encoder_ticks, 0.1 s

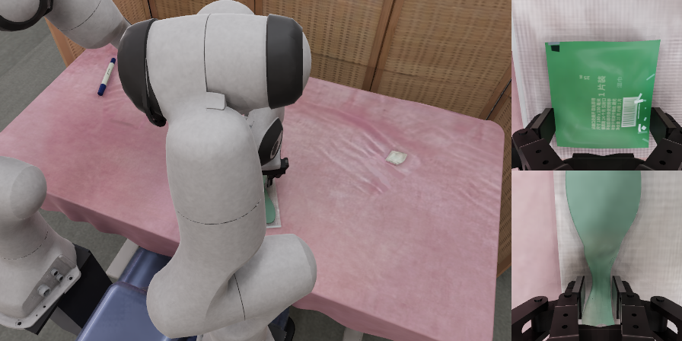R joints 40 13 -22 -153 17 163 112, 399 -147 27, -1 0 -100, -43 90 0, 24. L joints 11 26 -31 -135 31 154 -28, 456 43 18, 0 0 -100, -90 -45 0, 81. Camera -217 -372 943, 56 22 -80, 37 -93 0
2501,2191,1799,312,2239,3906,3320,24,2171,2346,1692,515,2406,3801,1728,81

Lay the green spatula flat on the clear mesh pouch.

2508,2172,1785,308,2213,3893,3338,55,2182,2332,1678,511,2393,3792,1744,85
